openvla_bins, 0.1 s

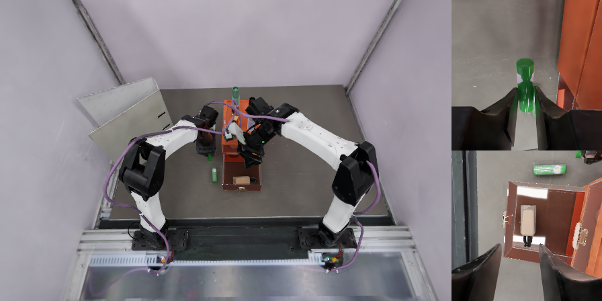R 70 37 848, -58 56 60, -5 -75 66, 44. L -67 12 991, 13 23 96, 99 -1 -14, 18. Camera 924, -4 -51 -86

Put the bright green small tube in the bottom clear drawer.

138 117 123 130 131 131 133 125 127 120 134 129 140 0
